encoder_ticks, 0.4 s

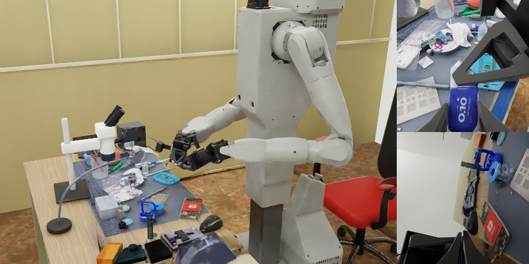R joints 9 -19 22 99 -82 -34 11, 467 14 130, 50 86 -13, 14 -22 -97, 2. L joints -14 25 -18 -113 -1 25 33, 442 51 129, 51 -70 -50, -82 -57 -5, 30. Torso joints -240. Camera 1054 1679 908, -36 -87 -34, -92 38 0
2155,1827,2302,3174,1112,1659,2177,2,1886,2331,1839,765,2040,2329,2429,30,-240

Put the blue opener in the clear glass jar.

2155,1827,2301,3174,1113,1659,2177,1,1886,2331,1839,764,2040,2329,2429,46,-240
